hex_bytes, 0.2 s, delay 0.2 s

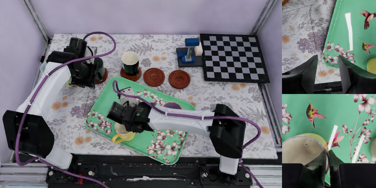R -52 845 368, -16 80 57, 94 -5 34, 7. L -235 776 504, 8 91 40, 98 0 -19, 35. Camera 948, -2 86 51, 100 2 0

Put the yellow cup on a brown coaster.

8057FD7FE7F97FF7F9FFF80080080080080080096D
